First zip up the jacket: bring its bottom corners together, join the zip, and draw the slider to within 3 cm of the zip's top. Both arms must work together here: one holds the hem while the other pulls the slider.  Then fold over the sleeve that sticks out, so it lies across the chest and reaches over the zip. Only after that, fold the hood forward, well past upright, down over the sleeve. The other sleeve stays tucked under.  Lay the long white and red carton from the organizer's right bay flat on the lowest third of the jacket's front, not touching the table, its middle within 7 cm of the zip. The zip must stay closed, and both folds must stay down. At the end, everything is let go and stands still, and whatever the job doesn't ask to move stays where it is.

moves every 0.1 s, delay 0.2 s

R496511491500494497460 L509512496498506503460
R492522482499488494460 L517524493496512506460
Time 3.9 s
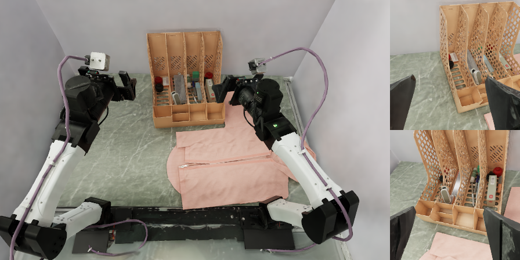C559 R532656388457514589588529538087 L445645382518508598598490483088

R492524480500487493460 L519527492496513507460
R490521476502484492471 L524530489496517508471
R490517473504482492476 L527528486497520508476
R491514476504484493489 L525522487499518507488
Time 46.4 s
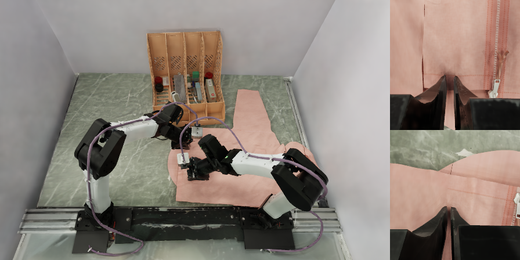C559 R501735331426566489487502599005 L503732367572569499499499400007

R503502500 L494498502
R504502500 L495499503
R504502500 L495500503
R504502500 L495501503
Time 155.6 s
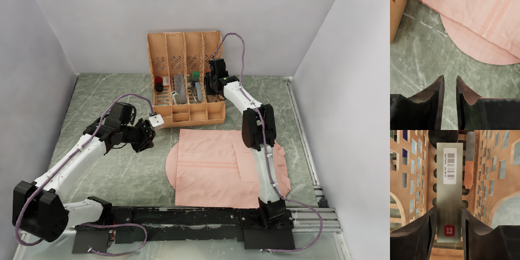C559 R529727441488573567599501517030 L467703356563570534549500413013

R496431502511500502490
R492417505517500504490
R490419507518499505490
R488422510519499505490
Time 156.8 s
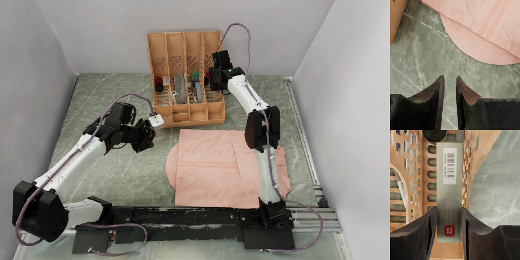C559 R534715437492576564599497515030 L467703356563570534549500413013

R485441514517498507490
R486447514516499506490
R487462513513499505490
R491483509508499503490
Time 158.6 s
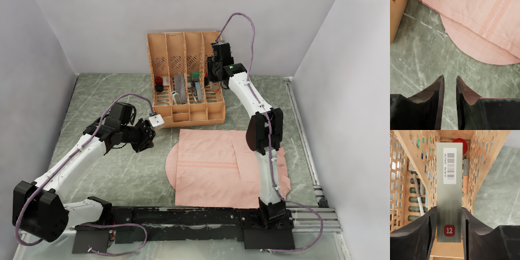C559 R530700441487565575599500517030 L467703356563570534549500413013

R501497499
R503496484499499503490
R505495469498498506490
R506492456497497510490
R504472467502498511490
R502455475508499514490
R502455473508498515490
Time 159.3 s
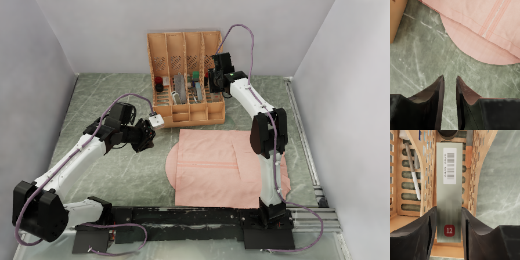C559 R532710429486573566598503518030 L467703356563570534549500413013

R504468461504497515490
R502475468502498512490
R501476471503498513490
R501477470503498514490
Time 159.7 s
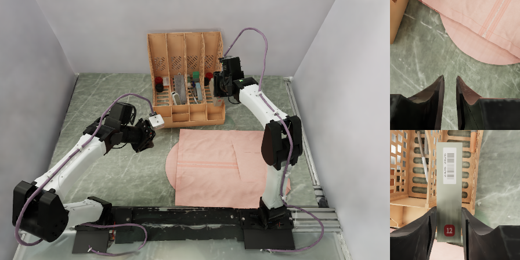C559 R534704420479571568598511518030 L467703356563570534549500413013

R503481460501497514490
R503479468502497512490
R497477470503497514490
R493482468502496515490
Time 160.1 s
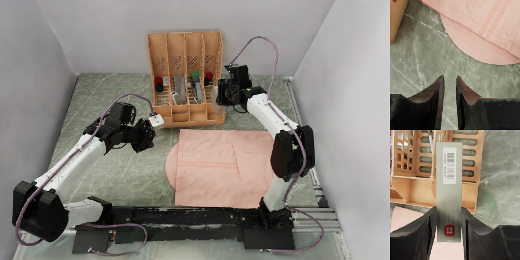C559 R536703406472571564596521519030 L467703356563570534549500413013

R492490459500496516490
R493490469500497513490
R488490472500497515490
R483491473500496516490
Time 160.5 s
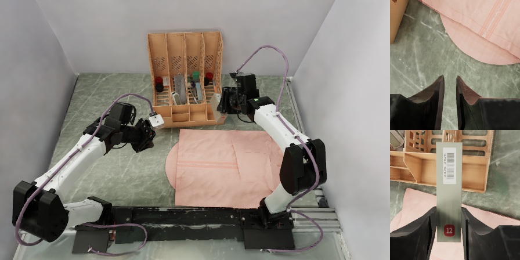C559 R536702397465570562593529520030 L467703356563570534549500413013

R479499464498495518490
R481497469499495515490
R478495470500495517490
R475494470500495518490
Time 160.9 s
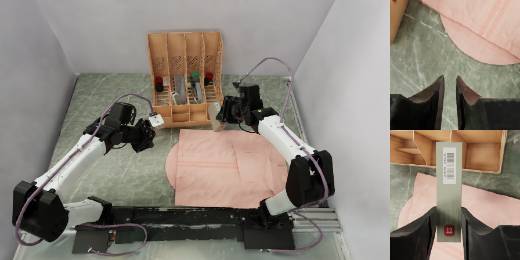C559 R534705385456568558589541519030 L467703356563570534549500413013

R473498464499494519490
R476496470499494517490
R475495471499494517490
R475495470499495518490
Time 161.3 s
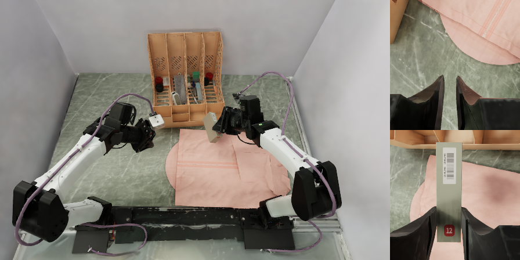C559 R530709374447565554583552519030 L467703356563570534549500413013

R473498463498494519490
R476496468499494517490
R476495470499494517490
R476494470499495518490
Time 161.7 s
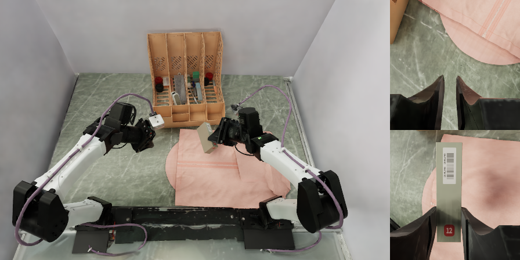C559 R525712364438560550576562519030 L467703356563570534549500413013

R474498463498494520490
R477496469498495517490
R479497474499495517490
R480497480500496516490
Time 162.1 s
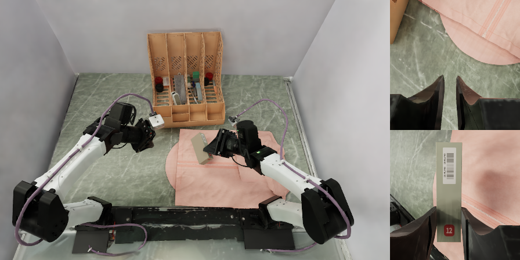C559 R520716353430555545567572518030 L467703356563570534549500413013

R483499482501496514490
R486502487501496511490
R489500495503497509490
R491501500504498508490
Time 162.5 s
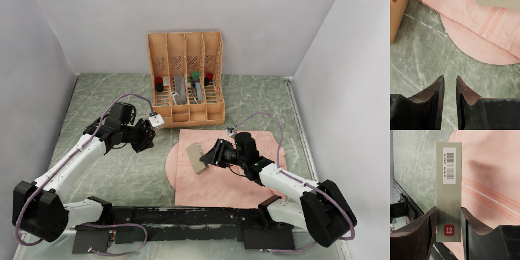C559 R517720346425550542561578516030 L467703356563570534549500413013

R492501500503497506490
R493500499502497505490
R493498500503497505490
R493500499502497505490
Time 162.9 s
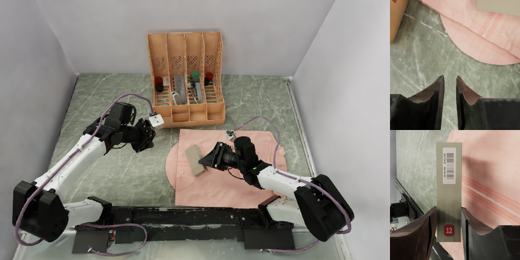C559 R515723345423547543558580516030 L467703356563570534549500413013

R494504497501497504490
R495505497501497503490
R495504497501497503490
R496504496500497502490
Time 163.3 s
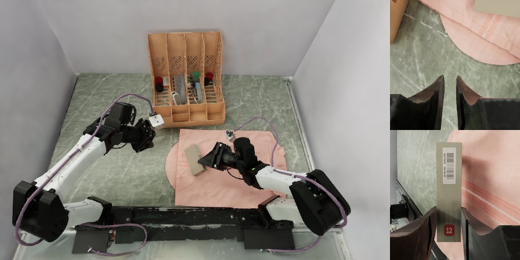C559 R515724346422545543556581517030 L467703356563570534549500413013

R496503495500497502490
R497503494499497501490
R497503494499497501490
R498502495499497501490
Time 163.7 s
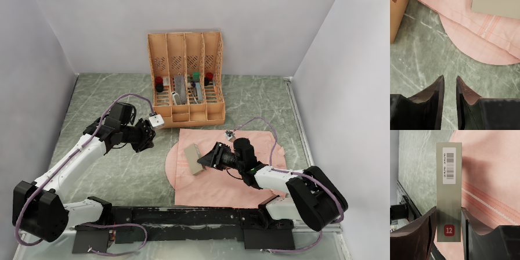C559 R514725346421543544555581519030 L467703356563570534549500413013

R498502494499497501490
R498502495
R498501496
R499501497
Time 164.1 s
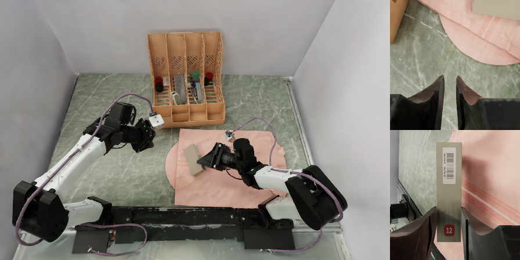C559 R514725346421543543555582519030 L467703356563570534549500413013

R499501497
R500501498
hold
hold
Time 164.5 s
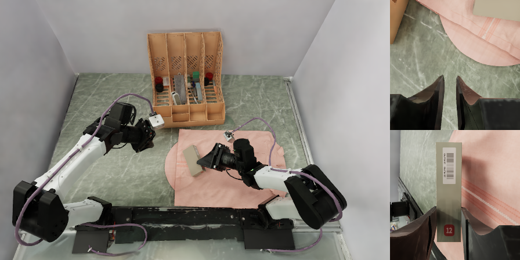C559 R514725345420542542554582520030 L467703356563570534549500413013

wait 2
R500501500500500500514
R500501500500500500511
R500501500500500500510
hold
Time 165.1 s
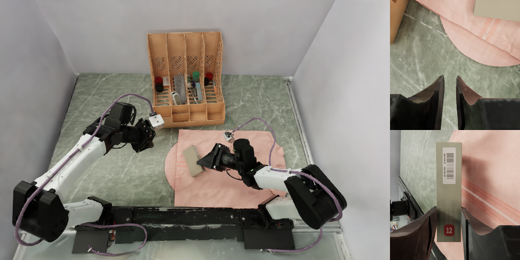C559 R513725345419542541553582520035 L467703356563570534549500413013

hold
hold
R517490507
R534479514
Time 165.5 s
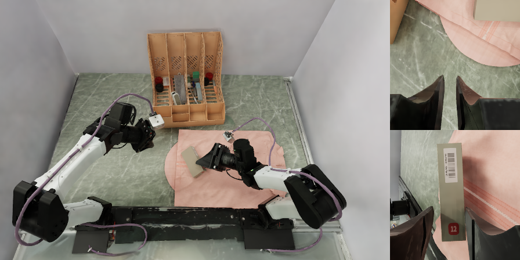C559 R513725345419542541553582520040 L467703356563570534549500413013

R541463517
R536450516
R527447507499495498500
R526454500496494497500
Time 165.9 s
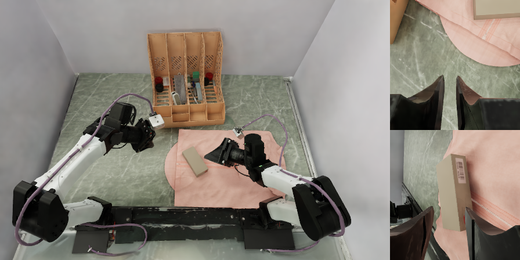C559 R522721349421541545553583517040 L467703356563570534549500413013

R520475495493496497500
R512491490493496498500
R504502487493496498500
R502502490495497499500
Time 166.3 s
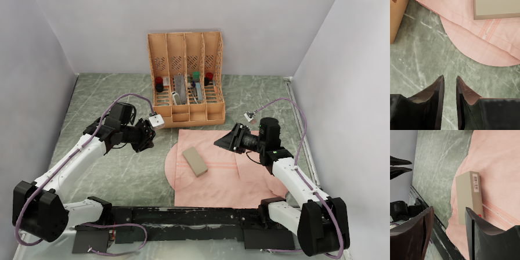C559 R530704355420539546553582522040 L467703356563570534549500413013

R501498495498498499500
R501496497
R501495499
R501494501
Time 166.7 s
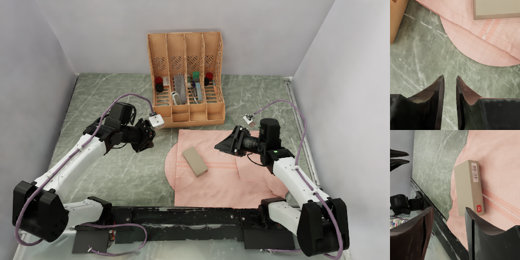C559 R530705352419542541553583519040 L467703356563570534549500413013

R501494502
R501496502
R501499502
hold
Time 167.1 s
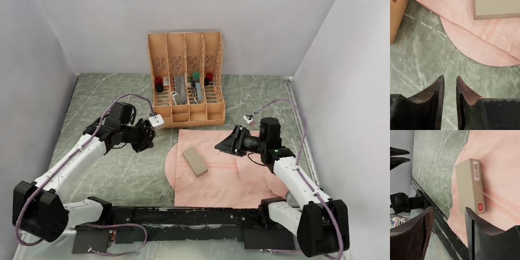C559 R530704352419542540553583519040 L467703356563570534549500413013

hold
hold
hold
hold
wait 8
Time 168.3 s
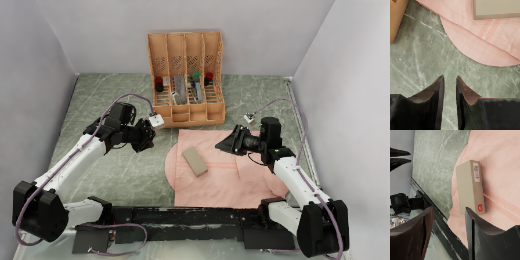C559 R530704352419542541553582520040 L467703356563570534549500413013

done
